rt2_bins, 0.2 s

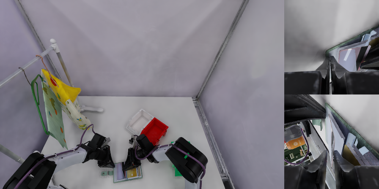R 159 37 32, -17 84 -51, 9 -50 -86, 11. L 179 112 14, 8 -52 -85, 14 -84 53, 0. Camera -59 -36 893, 68 -3 -73, -1 -100 3

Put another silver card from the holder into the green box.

0 128 128 128 128 128 128 224 128 128 128 128 128 128 255
